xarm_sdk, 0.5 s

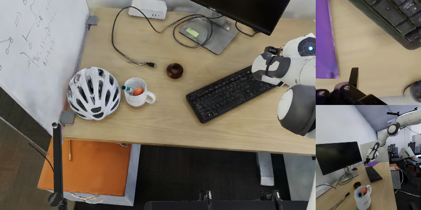R 799 -294 73, 55 -20 -81, 34 94 0, 87. Camera 101 256 965, 46 -1 -89, -2 -100 1
arm.set_servo_cartesian([799.0, -294.1, 73.2, -180.0, 35.7, 159.9])
arm.set_gripper_position(848)

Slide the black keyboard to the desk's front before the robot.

arm.set_servo_cartesian([823.9, -270.8, 39.3, -179.8, 36.5, 160.5])
arm.set_gripper_position(850)
